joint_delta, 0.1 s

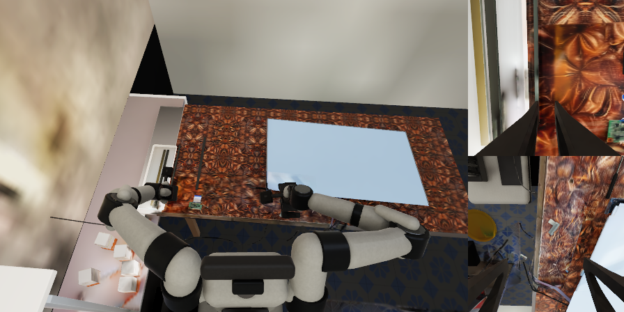R joints -55 73 -74 -142 -6 57 -58, 307 -173 163, 1 1 -100, 100 3 1, 89. L joints -71 44 -113 -72 111 9 6, 415 316 31, 37 -4 -93, -8 -100 1, 19. Camera -94 23 1205, 52 1 -86, 1 -100 -1

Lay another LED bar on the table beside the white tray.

R500500500500500500500499 L504497498509495499494501
